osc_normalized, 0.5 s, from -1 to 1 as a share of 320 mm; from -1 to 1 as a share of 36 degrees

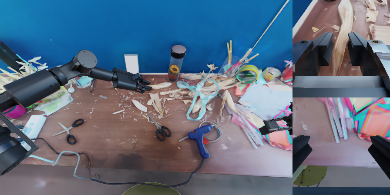R 401 -414 105, 1 0 -100, 4 -100 0, 78. L 666 35 21, 30 -70 -65, -95 -31 -11, 22. Camera 244 6 541, 55 6 -83, 5 -100 -4

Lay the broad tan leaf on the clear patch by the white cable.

[0.000, 0.000, 0.000, 0.000, 0.000, 0.000, -1.00, 0.000, 0.000, 0.000, -0.003, -0.002, -0.003, 0.64]
